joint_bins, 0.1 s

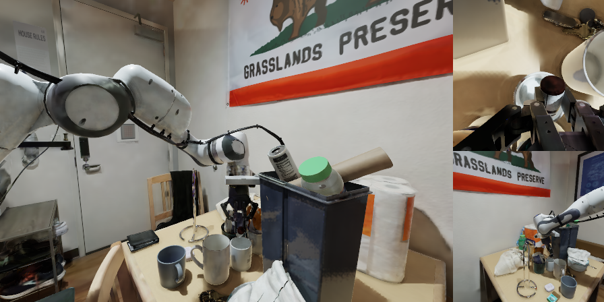R joints -6 40 13 -81 -25 103 -43, 660 -31 138, -22 -29 -93, -83 56 2, 25. Camera 248 -463 481, 63 77 -12, 78 -63 0

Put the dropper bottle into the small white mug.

128 131 127 127 128 131 129 1
